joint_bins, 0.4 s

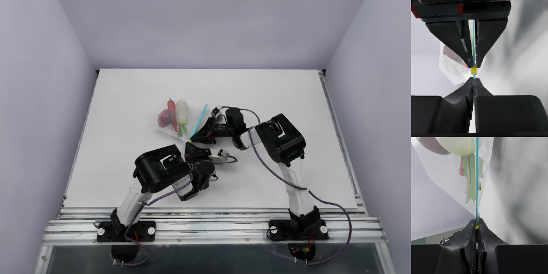R joints 29 133 67 44 -49 76, 361 71 47, 15 96 -25, -9 -24 -97, 6. L joints -58 124 36 71 -61 63, 328 88 47, 99 7 -14, -12 -22 -97, 2. Camera -170 29 967, 50 -1 -86, -1 -100 0

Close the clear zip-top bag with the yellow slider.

129 127 126 130 129 129 0 128 128 128 128 128 128 0
